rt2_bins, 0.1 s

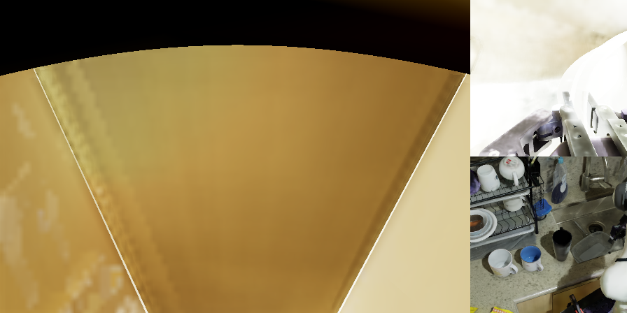R 384 -333 78, -3 70 -71, 16 71 69, 17. Camera 531 805 1510, -12 -76 -64, -99 15 0

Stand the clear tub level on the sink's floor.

0 128 128 125 128 128 127 255
